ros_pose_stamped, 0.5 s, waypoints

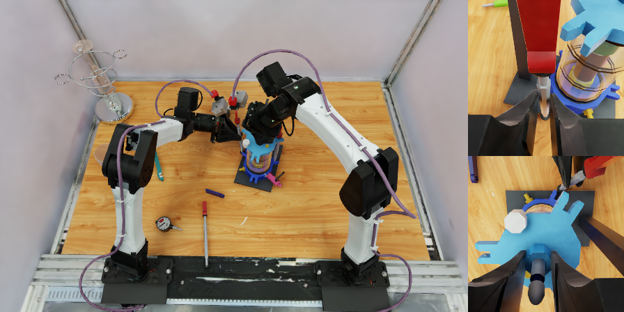R 346 -44 197, 14 49 -86, 96 -27 1, 26. L 410 19 112, -4 -99 -16, -100 3 10, 10. Camera -163 7 962, 50 3 -86, 2 -100 -2
right_pose: {position: {x: 0.3457, y: -0.0440, z: 0.1968}, orientation: {x: -0.769, y: -0.581, z: -0.213, w: 0.158}}
right_gripper: {position: 0.0260}
left_pose: {position: {x: 0.4098, y: 0.0191, z: 0.1119}, orientation: {x: 0.553, y: -0.524, z: 0.425, w: 0.489}}
left_gripper: {position: 0.0097}

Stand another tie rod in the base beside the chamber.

right_pose: {position: {x: 0.3458, y: -0.0437, z: 0.1918}, orientation: {x: -0.770, y: -0.582, z: -0.208, w: 0.157}}
right_gripper: {position: 0.0000}
left_pose: {position: {x: 0.4043, y: 0.0133, z: 0.1124}, orientation: {x: 0.550, y: -0.527, z: 0.422, w: 0.491}}
left_gripper: {position: 0.0000}
